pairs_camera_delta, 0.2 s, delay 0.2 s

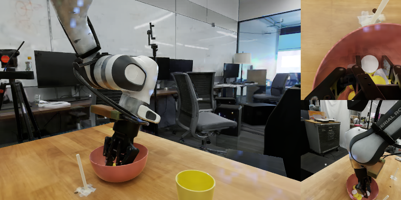R -109 206 530, -29 94 -16, -69 -9 72, 40. Camera 296, -2 -99 -14

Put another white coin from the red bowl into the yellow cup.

position x=-3 y=+0 z=-5 rotation rx=+0.4 ry=-0.4 rz=-0.4 grip=-1
